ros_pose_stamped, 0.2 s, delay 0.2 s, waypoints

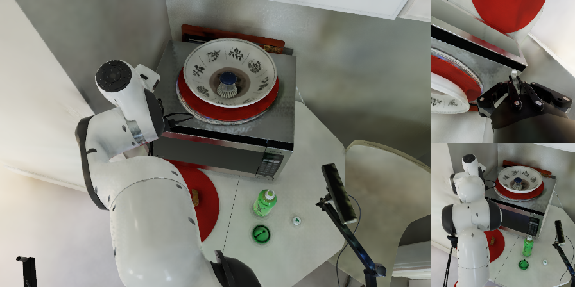R 770 151 359, 42 4 -91, -13 99 -1, 11. Camera 252 -11 1028, 49 -7 -87, -13 -99 0
pose: {position: {x: 0.7700, y: 0.1509, z: 0.3590}, orientation: {x: -0.067, y: 0.974, z: 0.008, w: 0.214}}
gripper: {position: 0.0112}

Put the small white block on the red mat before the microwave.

pose: {position: {x: 0.6914, y: 0.1650, z: 0.3321}, orientation: {x: -0.065, y: 0.974, z: 0.015, w: 0.218}}
gripper: {position: 0.0010}
